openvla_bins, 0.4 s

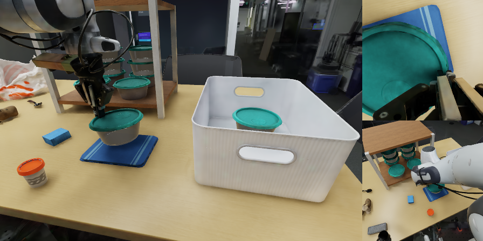R -241 -23 572, 2 89 45, -89 -19 42, 8. Camera 338, -2 -89 -46

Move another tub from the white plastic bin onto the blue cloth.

128 133 132 128 128 128 0
